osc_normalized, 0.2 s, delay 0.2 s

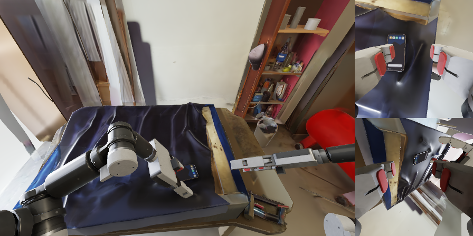R 438 -279 380, 25 74 -62, -27 67 69, 106. L 405 -36 324, 13 -43 -89, -97 -24 -2, 106. Base. Camera 75 1 986, 75 -1 -66, -1 -100 1

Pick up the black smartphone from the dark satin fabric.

[0.000, 0.000, 0.000, 0.000, 0.000, 0.000, -1.00, 0.000, 0.000, 0.000, 0.000, 0.000, 0.000, -0.99, 0.056, 0.021, 0.001]
